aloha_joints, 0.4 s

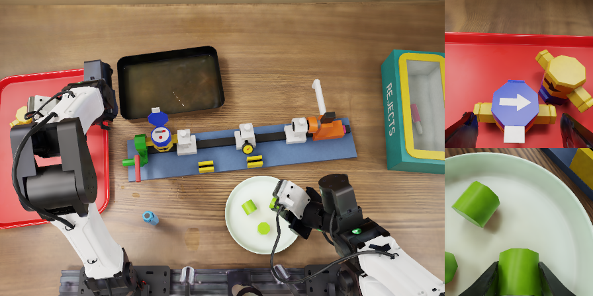R joints 20 59 5 2 -28 -31, 170 -100 24, 33 62 -71, 88 -47 0, 28. L joints 7 118 72 -39 -61 -87, 349 443 83, -7 87 -49, 99 12 7, 60. Camera 24 35 906, 31 0 -95, -1 -100 0
[0.119, 2.060, 1.252, -0.688, -1.060, -1.525, 0.64, 0.350, 1.033, 0.083, 0.026, -0.484, -0.541, 0.29]

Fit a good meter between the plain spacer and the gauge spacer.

[0.184, 2.108, 1.167, -0.517, -1.032, -1.371, 0.64, 0.354, 1.024, 0.090, 0.016, -0.479, -0.532, 0.18]
